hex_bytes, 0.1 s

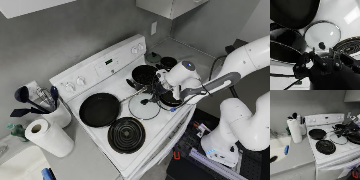R 105 727 545, -44 89 12, -19 4 -98, 66. Camera 832, 0 77 64, 100 0 0

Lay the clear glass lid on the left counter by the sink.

7FE8028218008008003F6
